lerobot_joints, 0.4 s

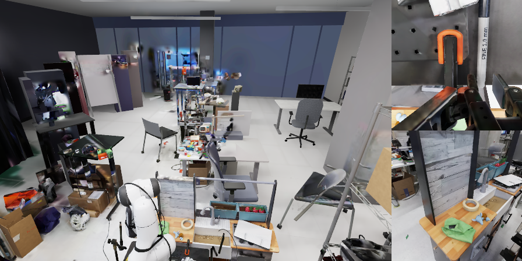R joints 44 14 -12 -158 -14 168 45, 310 185 352, 0 -11 -99, -1 99 -11, 25. Camera -661 -335 1710, 91 15 -40, 16 -99 0
{"j1.pos": 43.9, "j2.pos": 13.7, "j3.pos": -12.4, "j4.pos": -158.3, "j5.pos": -13.7, "j6.pos": 168.3, "j7.pos": 45.0, "grip.pos": 28}

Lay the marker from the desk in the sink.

{"j1.pos": 43.5, "j2.pos": 18.6, "j3.pos": -12.0, "j4.pos": -157.0, "j5.pos": -13.4, "j6.pos": 172.2, "j7.pos": 44.9, "grip.pos": 29}
